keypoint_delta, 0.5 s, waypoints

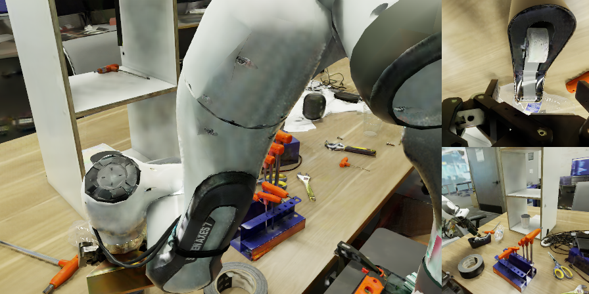R -194 542 582, -17 86 49, -95 0 -32, 83. Camera 634, 0 45 89, 100 0 0

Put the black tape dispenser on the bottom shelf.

R501546502503500498501500502
